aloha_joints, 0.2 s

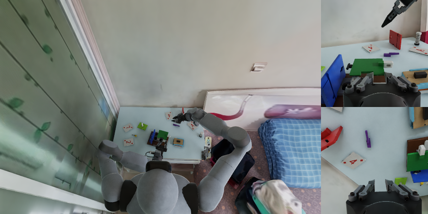R joints 36 53 -95 77 -99 14 24, 624 -81 142, 29 59 -75, -90 43 0, 25. L joints 2 -63 89 -106 -70 -23 -75, 478 -16 58, 89 -24 -38, -26 -97 0, 26. Camera -103 -24 1396, 56 3 -83, 3 -100 -2
[0.039, -1.092, 1.552, -1.845, -1.220, -0.406, -1.304, 0.29, 0.626, 0.917, -1.655, 1.346, -1.733, 0.242, 0.418, 0.28]

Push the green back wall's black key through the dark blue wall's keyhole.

[0.040, -1.086, 1.554, -1.842, -1.219, -0.409, -1.299, 0.14, 0.626, 0.917, -1.655, 1.346, -1.733, 0.242, 0.418, 0.29]
